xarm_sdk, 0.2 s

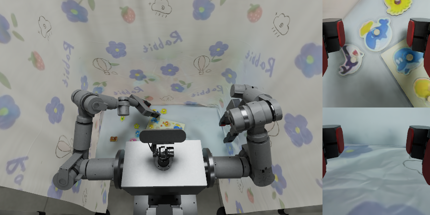R 313 -425 156, 2 1 -100, 100 3 2, 106. L 575 83 56, 37 -34 -86, -79 -61 -10, 106. Camera -193 -5 1245, 55 1 -83, -1 -100 -2
right.set_servo_cartesian([313.3, -424.6, 155.9, 179.1, -0.8, 91.8])
right.set_gripper_position(850)
left.set_servo_cartesian([575.0, 83.5, 56.0, -173.4, -29.7, -55.7])
left.set_gripper_position(850)

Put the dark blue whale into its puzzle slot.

right.set_servo_cartesian([313.3, -424.7, 156.1, 179.1, -0.8, 91.8])
left.set_servo_cartesian([580.4, 78.1, 52.0, -173.2, -29.8, -55.7])
left.set_gripper_position(848)
